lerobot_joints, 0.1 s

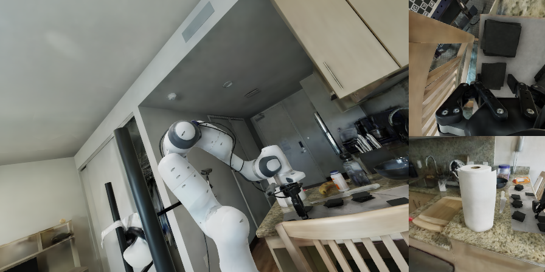R joints 0 -21 5 -157 3 137 50, 379 33 14, 0 1 -100, 75 66 1, 54. Camera -203 -599 346, 41 89 22, 87 -31 -38
{"j1.pos": 0.3, "j2.pos": -20.9, "j3.pos": 4.6, "j4.pos": -157.3, "j5.pos": 3.0, "j6.pos": 137.0, "j7.pos": 50.1, "grip.pos": 61}

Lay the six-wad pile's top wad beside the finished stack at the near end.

{"j1.pos": 0.1, "j2.pos": -21.7, "j3.pos": 4.9, "j4.pos": -156.6, "j5.pos": 2.6, "j6.pos": 135.4, "j7.pos": 50.8, "grip.pos": 82}
